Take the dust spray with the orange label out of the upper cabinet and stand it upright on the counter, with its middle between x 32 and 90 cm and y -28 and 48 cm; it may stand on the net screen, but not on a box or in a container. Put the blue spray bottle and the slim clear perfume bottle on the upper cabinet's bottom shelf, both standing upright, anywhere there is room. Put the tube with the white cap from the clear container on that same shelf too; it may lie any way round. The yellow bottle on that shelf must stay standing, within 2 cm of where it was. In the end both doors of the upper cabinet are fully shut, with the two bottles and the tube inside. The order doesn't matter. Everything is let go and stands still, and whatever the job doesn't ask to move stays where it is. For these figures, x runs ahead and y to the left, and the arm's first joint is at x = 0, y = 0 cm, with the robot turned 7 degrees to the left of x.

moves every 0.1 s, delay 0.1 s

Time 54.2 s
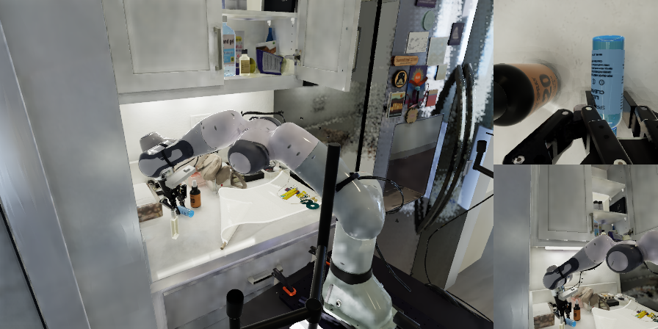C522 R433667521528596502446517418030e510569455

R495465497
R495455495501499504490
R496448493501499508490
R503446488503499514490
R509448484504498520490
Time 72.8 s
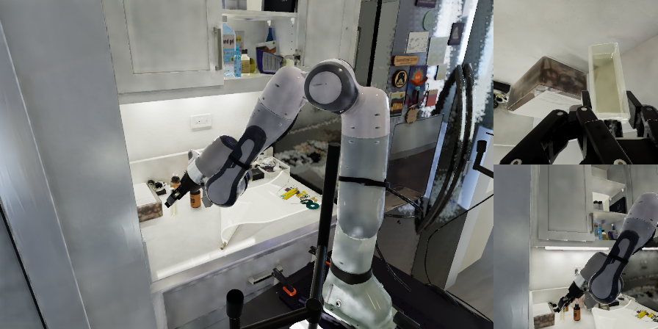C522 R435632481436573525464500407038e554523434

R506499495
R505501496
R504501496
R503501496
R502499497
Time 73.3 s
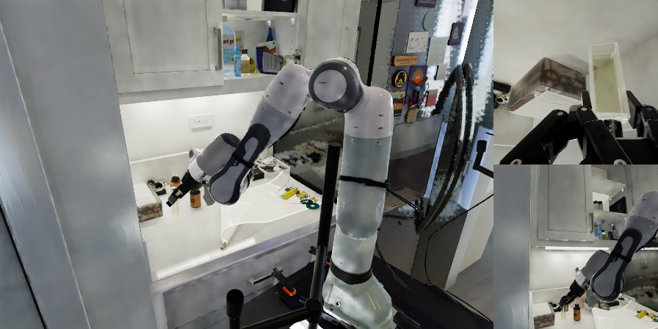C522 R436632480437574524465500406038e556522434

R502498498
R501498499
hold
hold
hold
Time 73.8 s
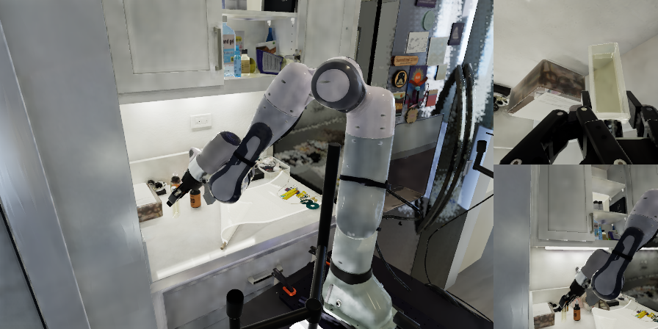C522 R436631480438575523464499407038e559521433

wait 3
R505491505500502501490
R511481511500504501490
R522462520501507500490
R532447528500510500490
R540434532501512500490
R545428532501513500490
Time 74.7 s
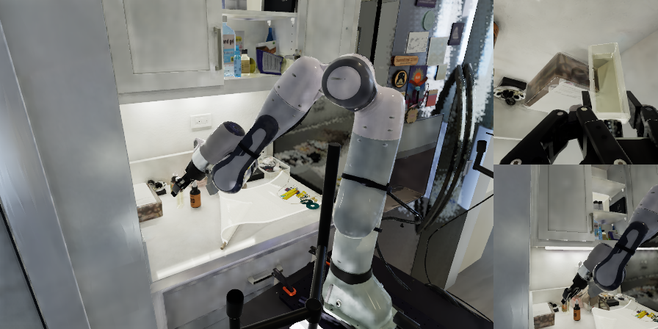C522 R442619488440574529456499410038e568520428

R546427530500513500490
R546428530500512500490
R545429530499512500490
R543430532499512500490
R540429534498512500490
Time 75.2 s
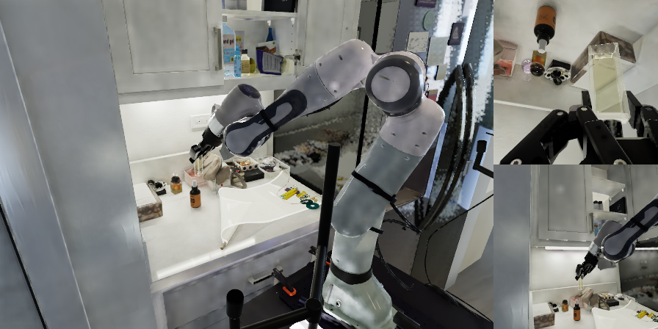C522 R460593501447575539442501419038e587519416

R537429535498511501490
R535429536498511501490
R534429537499511501490
R533430538499510501490
R533431539499510501490
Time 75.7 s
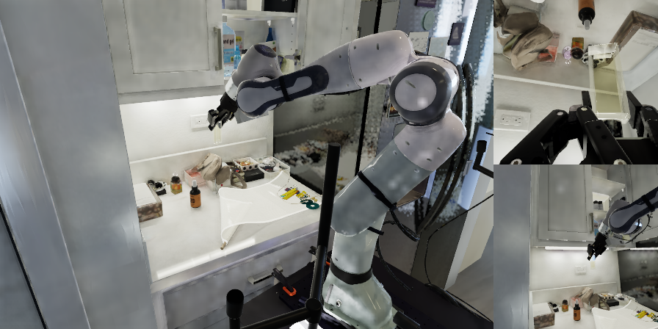C522 R477567513453575546430500429038e596521407

R533431540499510501490
R532432541500510501490
R532432542500509501490
R531432543500509501490
R531432544500509500490
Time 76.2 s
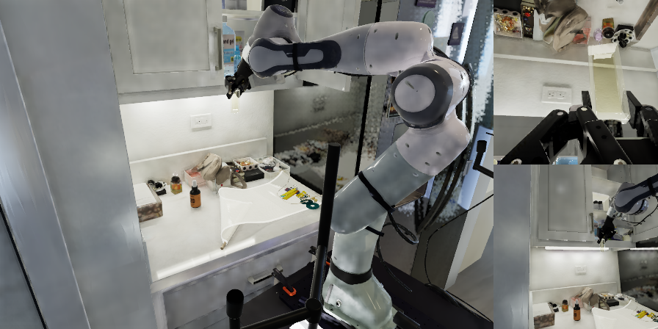C522 R494541526460575553420500440038e597522406

R530432546500509500490
R522438552500508500490
R514443558500507500490
R496462564499505500490
R481478567
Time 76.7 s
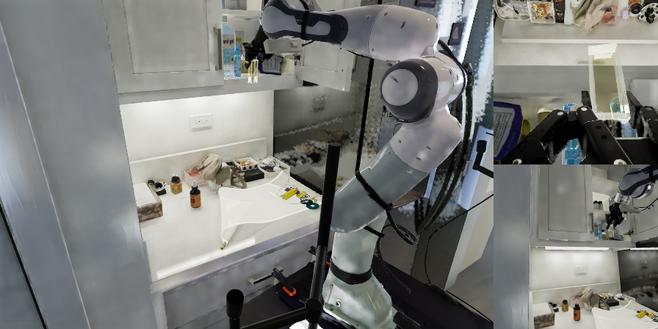C522 R509518538466574558413499451038e593520411

R468494566
R461503564
R460506559500497499490
R460506556500497499490
R464506548501496500490
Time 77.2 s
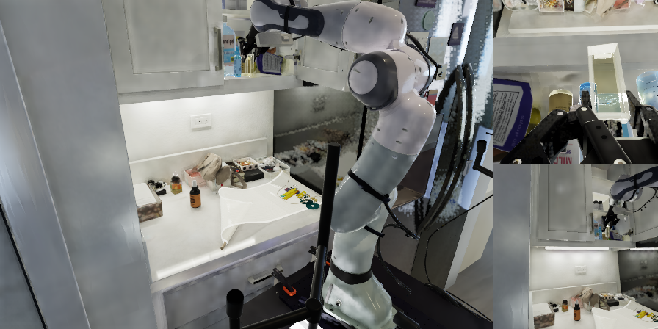C522 R502518556469575558411500454038e582518424

R467507542501496501490
R473509531501495501490
R478509524501495502490
R481506518502495502490
R483505515502496502490
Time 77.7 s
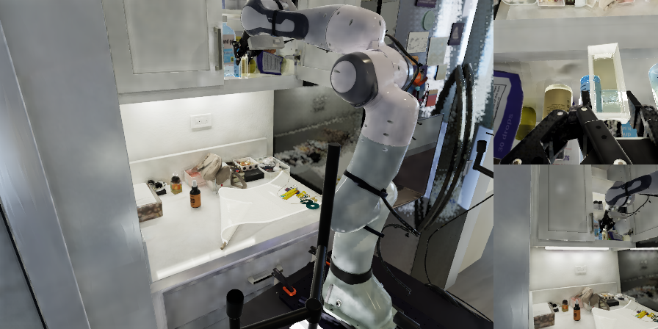C522 R498521564470576558411500454038e577518432

R483505513501496501490
R483505513501496501490
R483505513501496501490
R483505513501496501490
R485505512501496501490
R489505510501497501490
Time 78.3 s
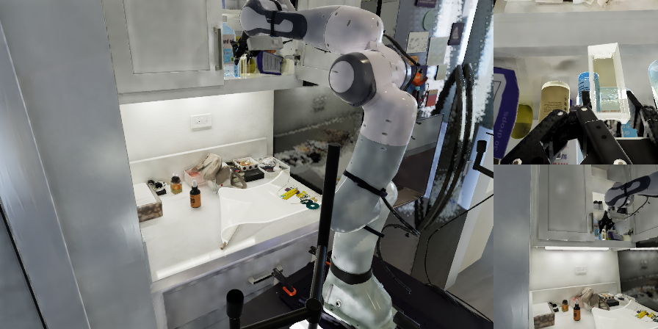C522 R495521566468575558412500452038e576519433

R493505505
R497505501
R499505498
R500505497
R500505496
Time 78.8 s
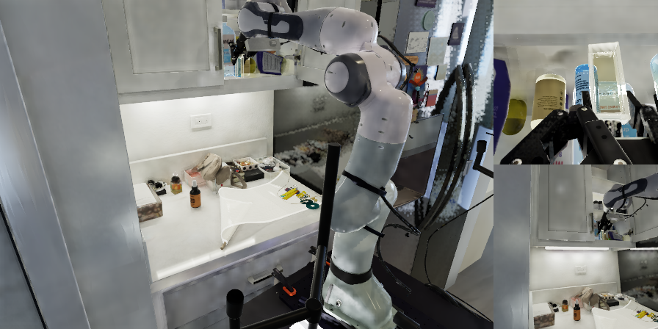C522 R494521568466574559413500451037e574519435

R502504498498500500515
R503503499498500500515
R503503499499500500515
R503502498499500499508
R509495485
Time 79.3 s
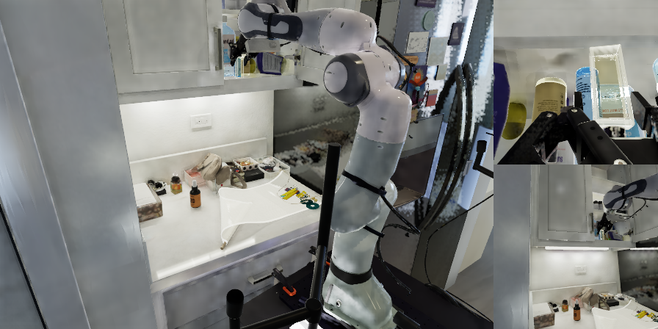C522 R494523569467574558413499451052e574519435

R516489473
R527486455
R537486438
R546500430
R551516427499501498500
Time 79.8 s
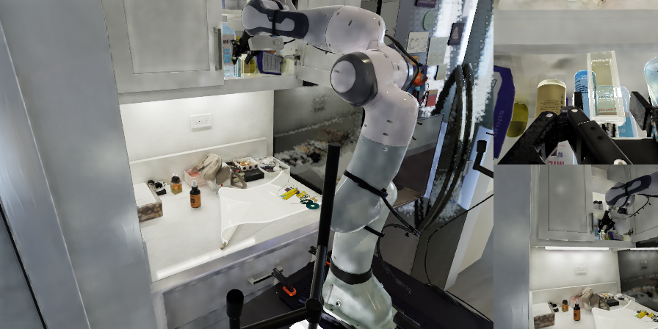C522 R499519560465574557414498450052e579519429

R549546446498502497490
R544570464498503497490
R538586484498504497487
R535592497499504497494
R533591502500504497491
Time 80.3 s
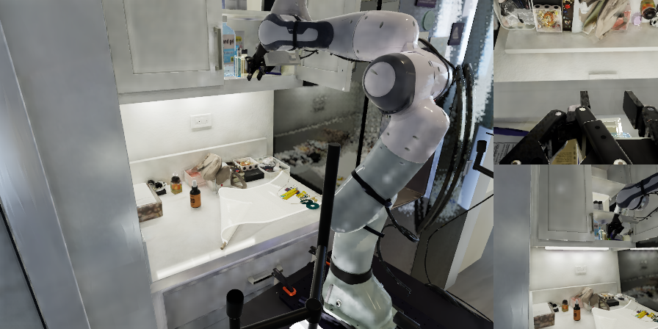C522 R511542550468578553413497451035e590519416

R532587503501503497495
R530584502501502498493
R529582503
R526580505502501498500
R524581509501501498500
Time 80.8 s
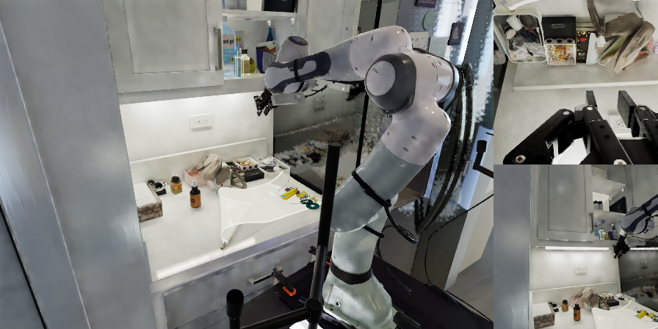C522 R520577555471580552411497454029e591519417

R521581512501503498500
R520581514501504498500
R518580521500505496500
R517578526499504495500
R515571541498500490500
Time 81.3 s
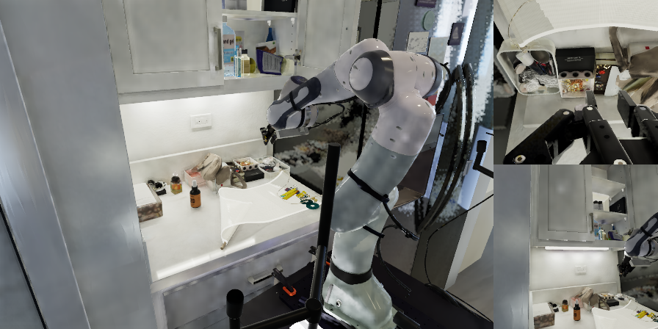C522 R528609560476583551409499459029e584519429

R513565554498496487500
R510555569497491483500
R506549579497488481500
R503545586496486480500
R502544588495486480500
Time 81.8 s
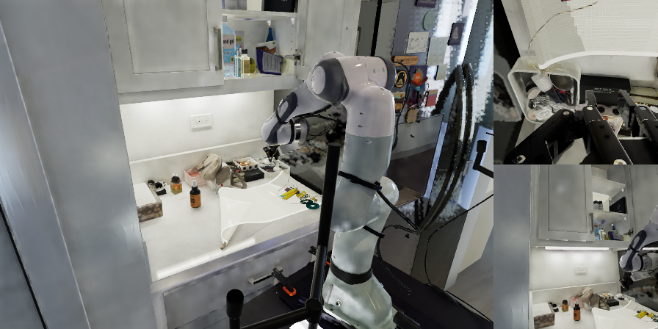C522 R534633580489589545415515450029e568525452

R502542590495488483500
R500540591495489485500
R498535586496491489500
R496531580496492491500
R494524569497494495500
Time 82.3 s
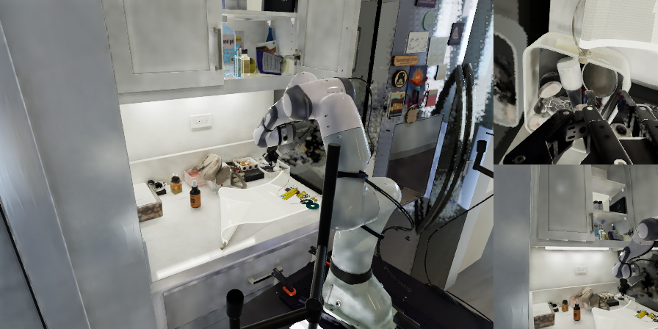C522 R537649609502592539427528438029e556543477

R493519559498496497500
R493511545
R494505534
R495499522
R496494513
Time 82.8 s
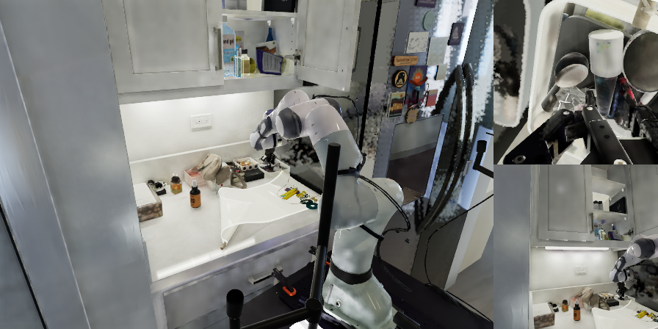C522 R535658625505592539431531435029e553559489

R497491507
R498490503
R498490501
R499492500
R500495499
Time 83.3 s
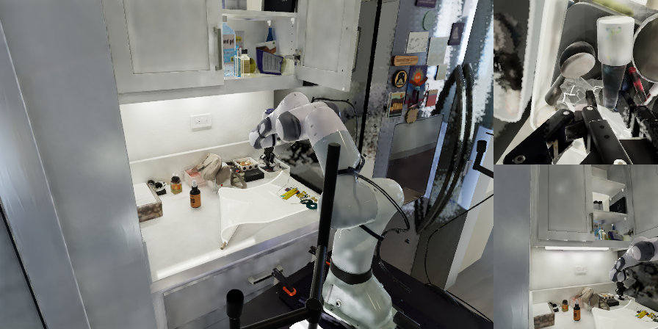C522 R535656627503592538430530435029e554562491

R500497498
R500498497
R500499497
R500499497
R501499497
R501499497
R501499497
R501499497
R501500497
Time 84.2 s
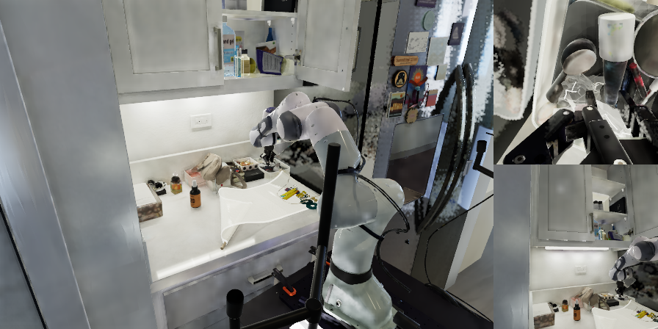C522 R534655627503592538430529435029e555561491

R501500497
R501500498
hold
hold
hold
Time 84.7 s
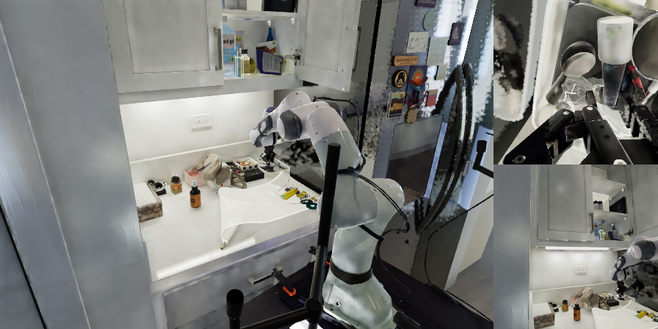C522 R535655626503593538430529435029e555561491

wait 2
R496503501
R493505501
R496509500499501500500
R499513500
R504516499
R506519499498501499500
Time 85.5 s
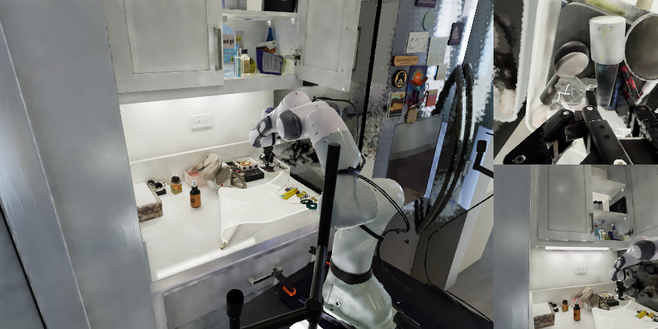C522 R534657625503593536430528434029e554561491

R507519500
R508518502
R507517503
R507518503499501500500
R507519503
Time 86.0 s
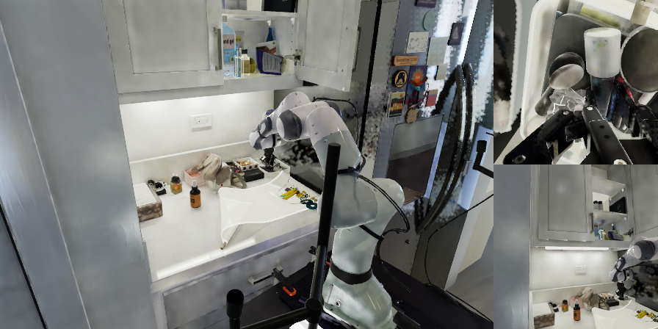C522 R535659623503594535430527434029e554561491

R507519503
R506518503
R503513506
R502510506
R502510506
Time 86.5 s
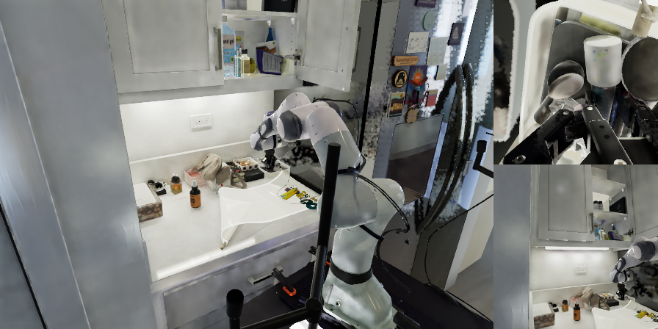C522 R536661623504594534430527434029e555561491

R502510506
R502510506
R502510506
R502510506
R500505506
R499500506
R498500508
R498500509
R498502509
R499504509
R500506509
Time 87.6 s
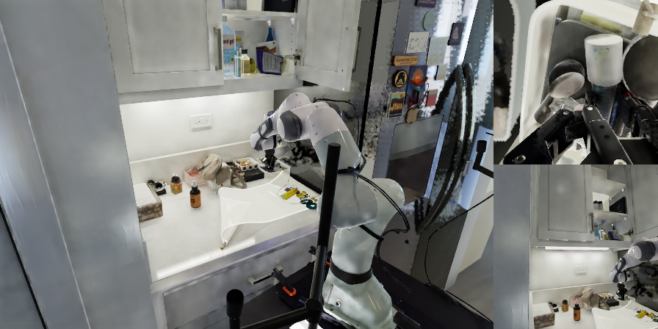C522 R536661623503594534430526434029e555562491

R501508508
R501509508
R501510507
R501509507
R501509507
R501509507
R501509507
R501509507
R500509507
R500509507
R500509506
R502509505500500499472
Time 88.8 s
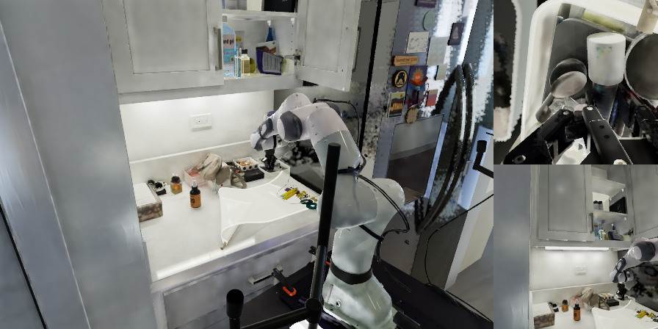C522 R536661624503594534430527434029e555562491

R503509504500500499472
R503509504500500499476
R502509504500500499478
R502509504500500499479
R502509504500500499479
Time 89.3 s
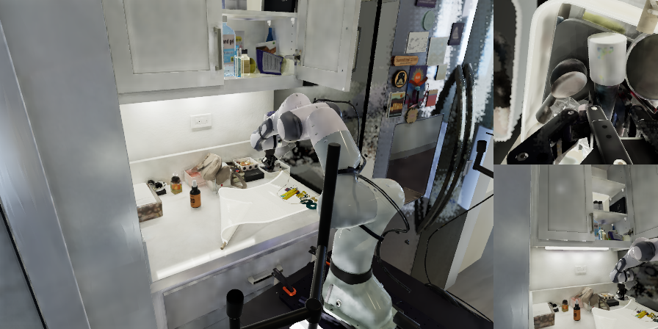C522 R536661624503594534430527434022e555561491

R502509504
R502509504
R502509504
R502509504
R500499502
R499489500
R500479495
R501469489
R502466486
R504466483
R505473484
R505481486
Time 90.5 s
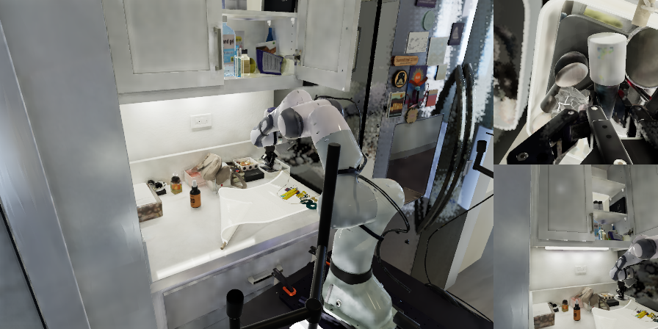C522 R536655622502594535430526434022e555558489

R505486489
R504489491
R503490493
R502492495
R501495498
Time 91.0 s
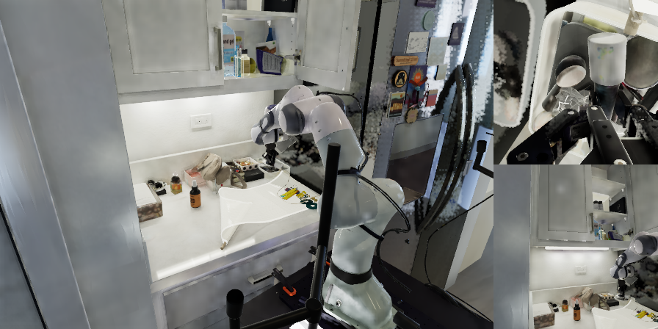C522 R537652620504594534431527433022e556555487

hold
hold
R500502502
R499502502
R499501503
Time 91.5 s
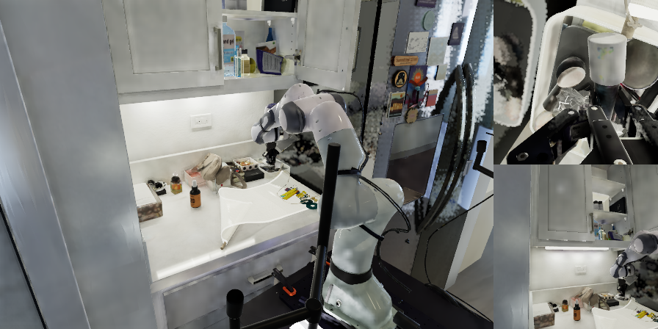C522 R537651619504594534430527433022e556554486

R499501503
R499501503
R499501503
R499501503
R499501503
R499501503
R499501503
R499501503
R499501503
R499501503
R499501502
hold
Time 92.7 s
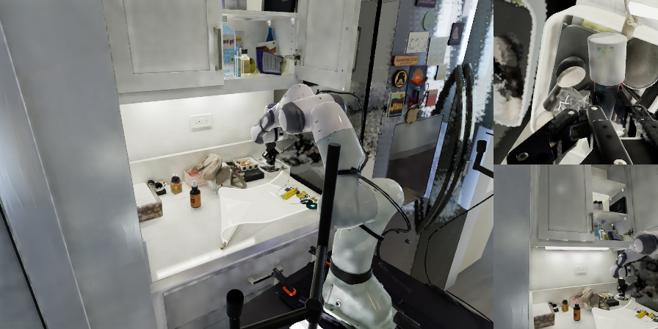C522 R537652619504594534430527434022e556554487

hold
hold
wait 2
R499494489501501502490
R498488477501502503490
R496476454502505506490
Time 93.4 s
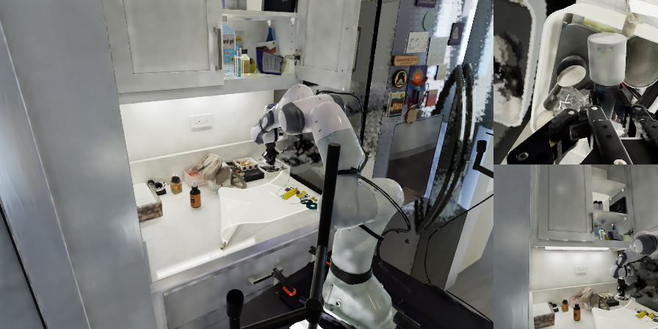C522 R536652620504594535429527435021e556551484

R495465432503506508490
R494455413504508512490
R495450400504509514490
R495449392504511517490
R495450390505512519490
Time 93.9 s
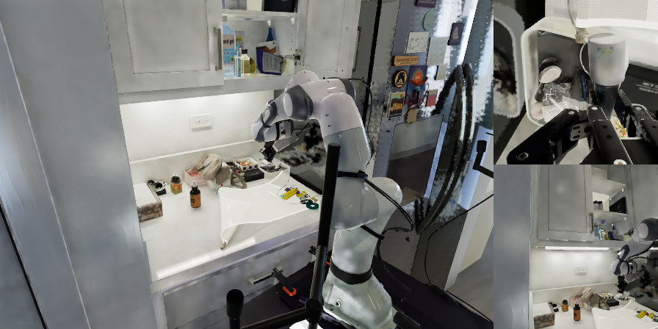C522 R532638601496591541420522445021e560536469

R494450391507513521490
R494449394508513522490
R494442402510512522490
R495435411511511522490
R497423429514508520490
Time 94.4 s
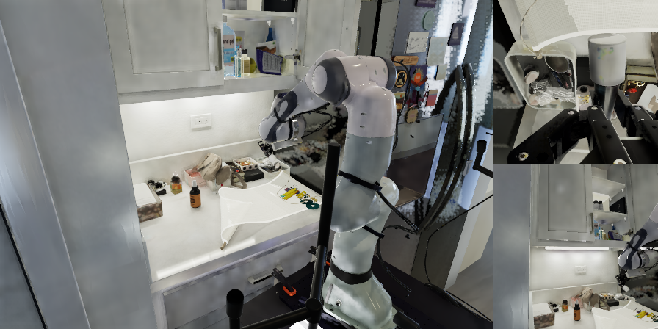C522 R527618572483583554408506461021e574521441

R500414445517505517490
R504409459520503514490
R506409468521503513490
R506410473522502512490
R505412476522501511490
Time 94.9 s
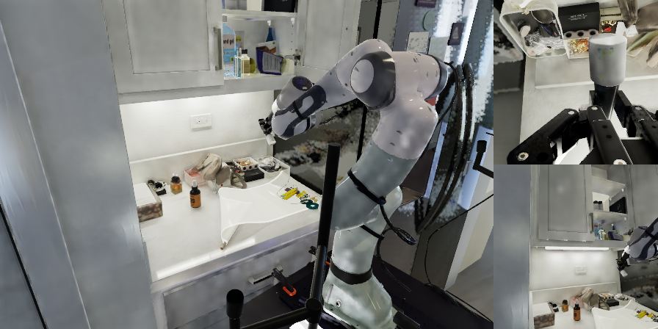C522 R525584561471562573406496466021e588519416

R503413479522499510490
R503413482521498509490
R502413485520497509490
R501412487520496509490
R499409491520494509490
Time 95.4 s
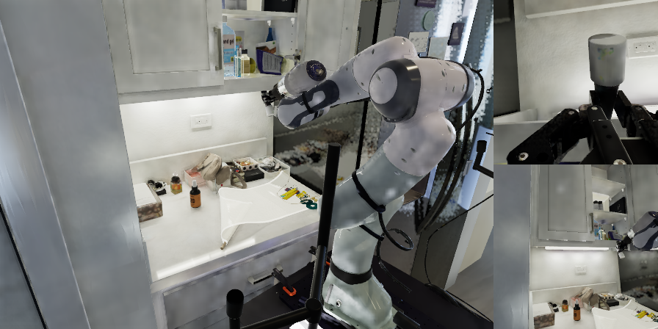C522 R524550557463536585407493463021e593521404

R497409493520493509490
R495412500520493508490
R492416505520493507490
R485440520517494506490
R478462534514496504490
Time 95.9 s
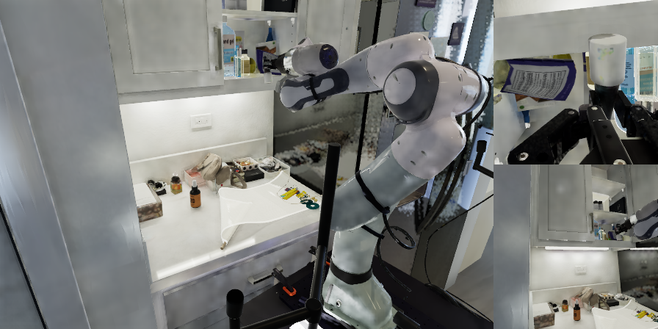C522 R521516557453508588412490453021e596522408

R473486545511498503490
R470500551510499501490
R471505551508500501490
R474506549507500502490
R480505541506501502490
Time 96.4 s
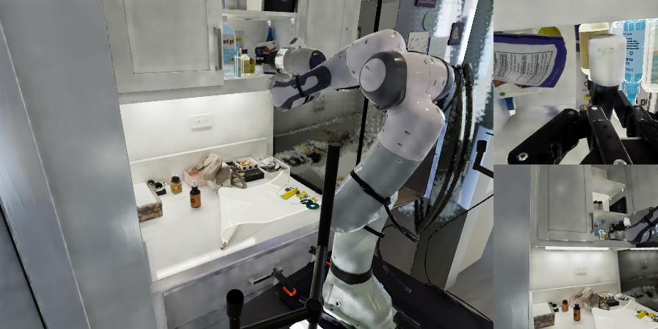C522 R512517570451500587413492451021e589519422

R485504533504501502490
R491505522503501502490
R496506514
R499506508
R501506506
